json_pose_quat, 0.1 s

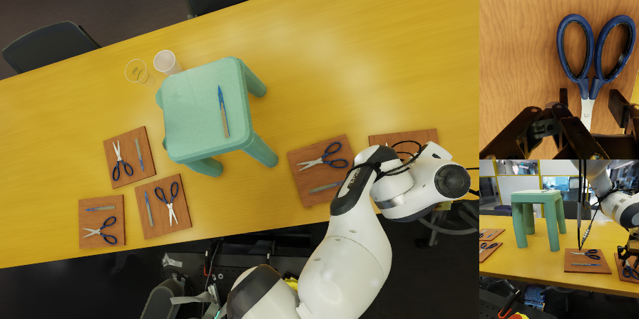R 527 -493 29, 13 0 -99, -10 100 -1, 42. Camera 452 -196 965, 11 22 -97, 3 -98 -22
{"arm": {"position": [0.527, -0.493, 0.029], "rotation": [0.065, -0.048, 0.997, -0.003], "gripper": 0.042}}

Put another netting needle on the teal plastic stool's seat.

{"arm": {"position": [0.527, -0.492, 0.029], "rotation": [0.064, -0.048, 0.997, -0.002]}}
